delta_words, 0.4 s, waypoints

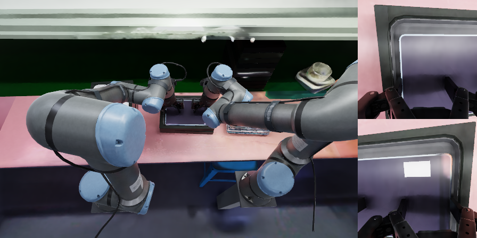R 134 874 529, -17 99 -1, 99 17 0, 71. L -21 875 529, 16 99 -1, 99 -16 0, 71. Camera 943, 1 87 48, 100 -2 0

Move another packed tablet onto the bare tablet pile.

R left 4 up 18 away 2 tipleft 1 close 1 L right 2 up 16 away 2 tipaway 0 close 1
